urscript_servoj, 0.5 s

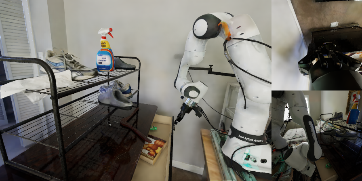R joints -14 26 -28 -145 108 152 -140, 301 -289 -55, 40 2 -91, 4 100 4, 27. Camera 287 674 436, 33 -90 -27, -93 -36 5
servoj([-0.2508, 0.4537, -0.4920, -2.5391, 1.8888, 2.6448, -2.4459])
rq_move(178)

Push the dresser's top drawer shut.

servoj([-0.2272, 0.5768, -0.4174, -2.3497, 2.0509, 2.5295, -2.5611])
rq_move(179)
